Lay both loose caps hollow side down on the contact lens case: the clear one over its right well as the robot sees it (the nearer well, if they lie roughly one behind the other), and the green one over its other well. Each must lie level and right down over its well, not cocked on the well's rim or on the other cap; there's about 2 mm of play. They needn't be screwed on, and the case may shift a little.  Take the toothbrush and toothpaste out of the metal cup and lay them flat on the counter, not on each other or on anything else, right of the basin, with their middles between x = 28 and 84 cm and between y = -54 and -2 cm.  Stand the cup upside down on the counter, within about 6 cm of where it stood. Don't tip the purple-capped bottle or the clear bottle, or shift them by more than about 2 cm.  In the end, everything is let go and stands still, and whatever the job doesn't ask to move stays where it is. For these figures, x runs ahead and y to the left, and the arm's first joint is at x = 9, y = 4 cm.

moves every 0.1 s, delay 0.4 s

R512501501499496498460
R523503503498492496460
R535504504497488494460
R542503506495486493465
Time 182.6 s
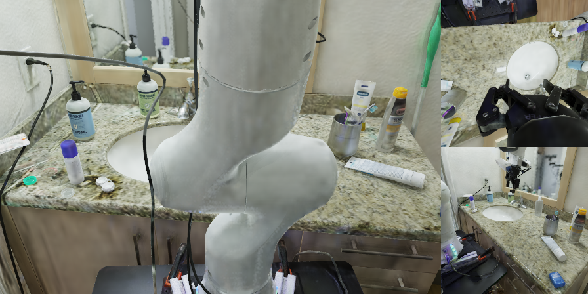C532 R508589461471596502408471526088e510492345

R545503507494486493474
R546502508494485493484
R546502508494485492493
R546502507493485492500
R545502507493485492500
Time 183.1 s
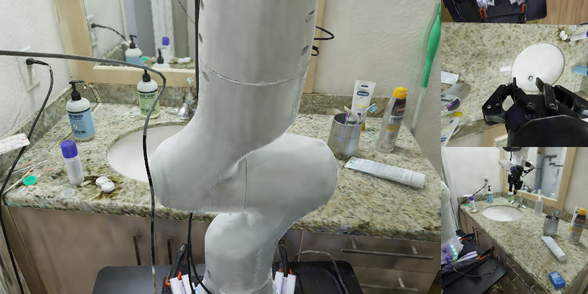C532 R515591461475597498405476518052e510492349

R545501507492485492500
R546501507492485492500
R546501508492485492500
R546501508492485492500
R546501507492486492500
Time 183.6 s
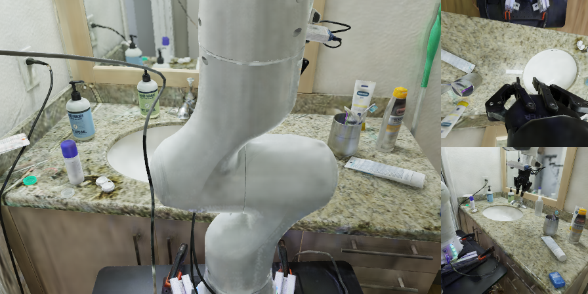C532 R532593463487598488401487501040e511493360

R546501507492486492500
R546500507491486492500
R549500507491485493500
R552501508492484495500
R555501509492483497500
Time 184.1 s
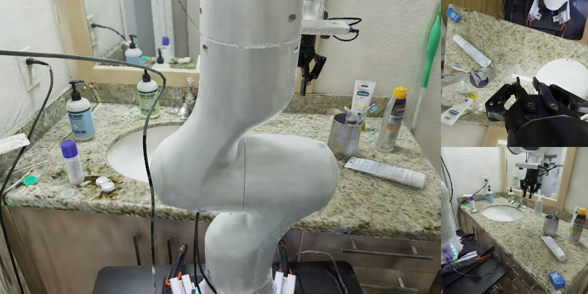C532 R546595465499598479401496485040e512495370

R544500507493487498500
R544500507493487497500
R546499507493485497500
R548499507493484497500
R541498506494487497500
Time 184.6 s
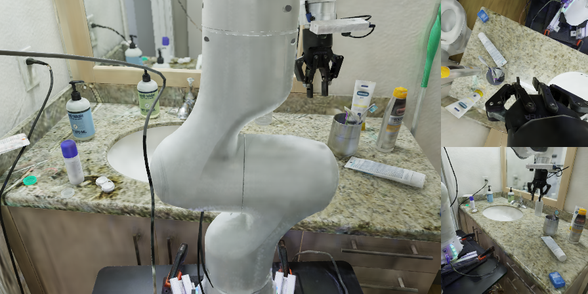C532 R561596467509596473405500469040e513497378

R538499506494489497500
R534498506495490497500
R531498506495491498500
R528497505496492498500
R525497505496493498500
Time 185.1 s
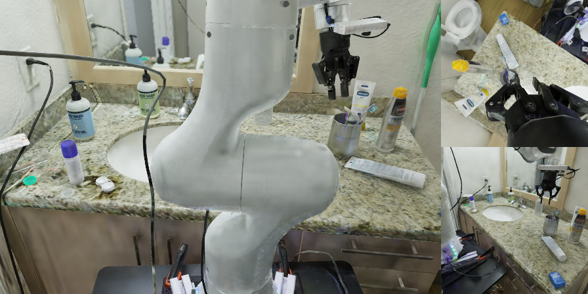C532 R575598469516594469411500454040e515501385

R522497504497493498500
R520497504497494498500
R519497503498495498500
R519496503498495498500
R519497503498495498500
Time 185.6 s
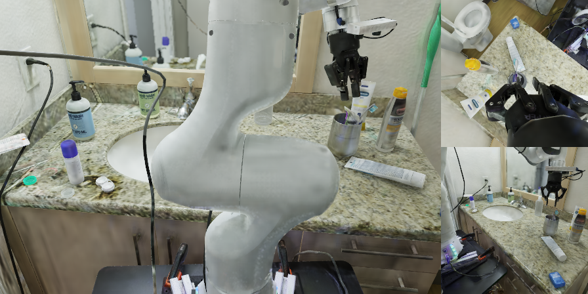C532 R583599471521592467416500446040e517503389

R516497504498496498500
R513497504499496498500
R511497504499497499500
R510496503
R510496503
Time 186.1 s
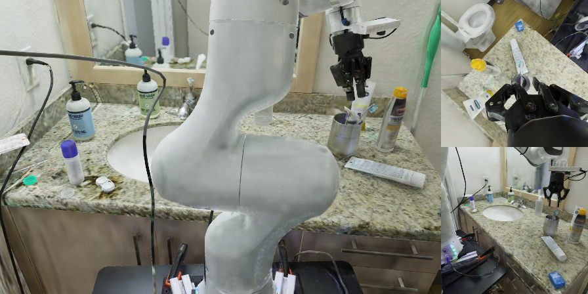C532 R587599471523591466418499443040e518504391

R509496502
R508497502
R505498501
R502499501
hold
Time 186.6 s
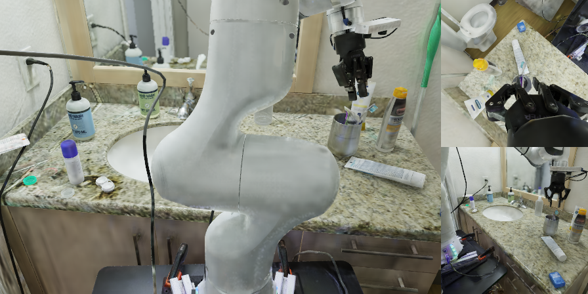C532 R588599471524591466419499441040e518505392

hold
hold
R499499499
R499499499
R499499499
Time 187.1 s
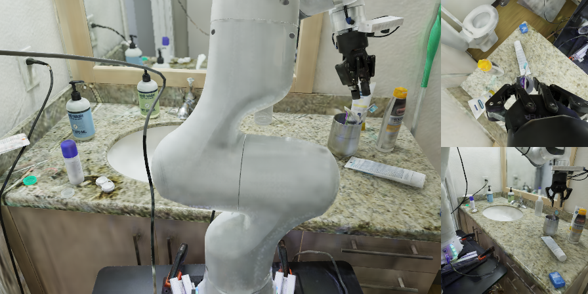C532 R590598472525591466420500440040e518505393

R499499498
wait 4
R501508495500502500500
R503517491500505500500
R504523488500507500500
R504527487501508499500
R503527489502508499500
R502521495503506499500
R501518497504505500500
R501516498504505500500
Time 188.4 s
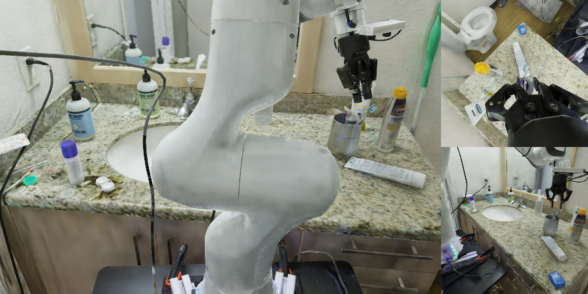C532 R591602469524590463418498443040e519506393

R500516498504505500500
R500517499504505500500
R500517499505505500500
R500518499505505500500
R499516500505505500500
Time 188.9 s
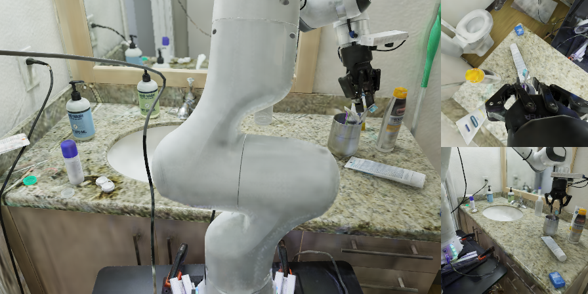C532 R593606466523589461415498447040e520507394

R498513501505504500500
R497511502505504500500
R497509503504503501500
R497509503504503501500
R497509503504503501500
